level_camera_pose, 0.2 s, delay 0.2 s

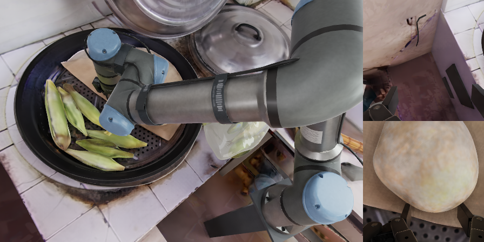R -95 732 459, 4 99 14, 96 0 -29, 60. L -602 335 86, -16 87 46, 94 -2 35, 88. Camera 756, 16 87 47, 98 -18 0
R476683365504599514596500471060 L350584271484587546594498535088

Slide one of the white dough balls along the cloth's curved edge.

R478683372504599513596501471060
